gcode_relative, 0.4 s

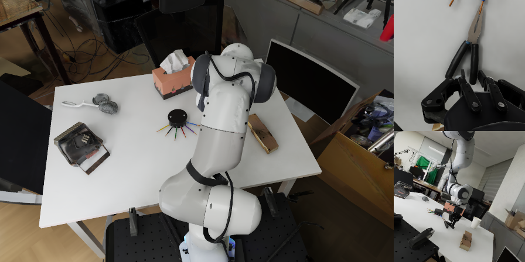R 572 -144 29, -2 0 -100, 98 -21 -2, 36. Camera -303 51 1146, 61 -4 -79, -7 -100 0

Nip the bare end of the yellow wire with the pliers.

G91 G1 X0.2 Y-0.2 Z-0.4 A0.0 B0.1 C-0.2 S37.0
